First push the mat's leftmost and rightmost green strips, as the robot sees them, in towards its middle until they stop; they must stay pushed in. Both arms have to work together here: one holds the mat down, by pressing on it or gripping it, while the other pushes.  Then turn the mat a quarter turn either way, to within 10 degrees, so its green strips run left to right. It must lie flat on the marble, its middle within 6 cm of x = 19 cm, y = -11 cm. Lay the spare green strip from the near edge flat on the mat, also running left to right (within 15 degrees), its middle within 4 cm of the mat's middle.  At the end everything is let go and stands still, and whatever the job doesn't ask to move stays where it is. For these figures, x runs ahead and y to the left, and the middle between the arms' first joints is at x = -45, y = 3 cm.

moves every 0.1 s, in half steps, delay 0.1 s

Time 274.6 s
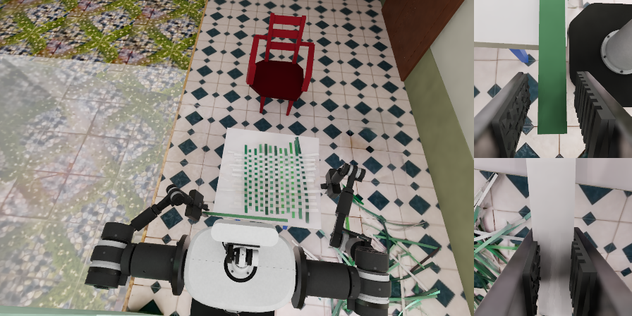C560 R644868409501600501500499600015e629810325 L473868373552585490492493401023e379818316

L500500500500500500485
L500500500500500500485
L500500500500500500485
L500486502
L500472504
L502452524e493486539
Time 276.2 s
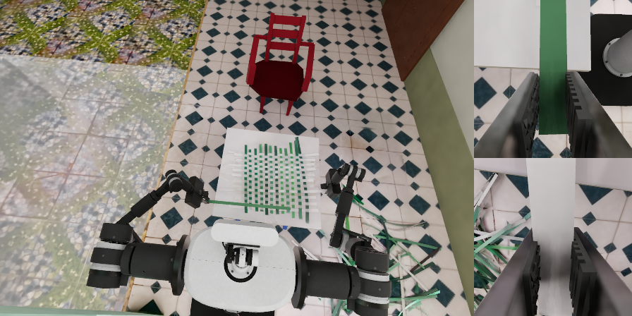C560 R644868409501600501500499600015e629810325 L474851384552585490492494401016e381812331

L517512539e524496524
L529516560500496500490e536492539
L539516575e547488550
L543516585e557484557
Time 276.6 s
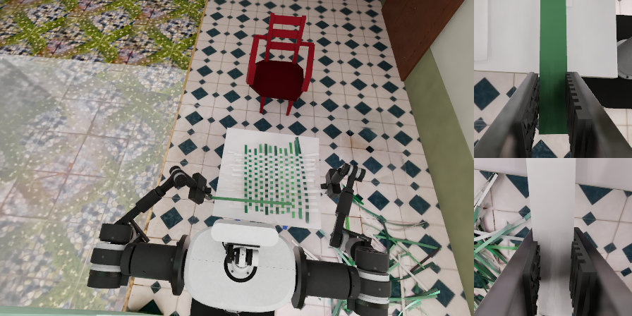C560 R644868409501600501500499600015e629810325 L479854393552585490493493401016e386811337

L550512594500498498490e564478565
L555510598e568470568
L557506597500496498490e572462570
L560500593e574456568
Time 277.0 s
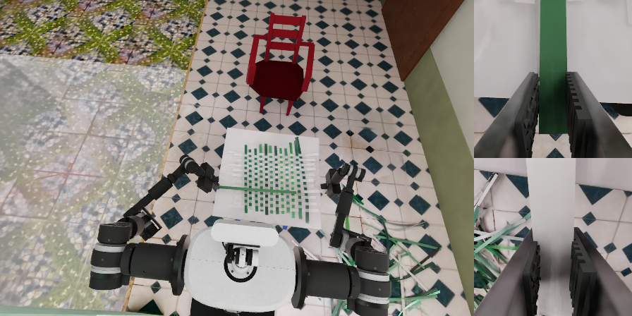C560 R644868409501600501500499600015e629810325 L488858411552585490494492400016e399806350

L560494585e574450566
L557488577e572446562
L552488568e567446554
L549486558e562446547
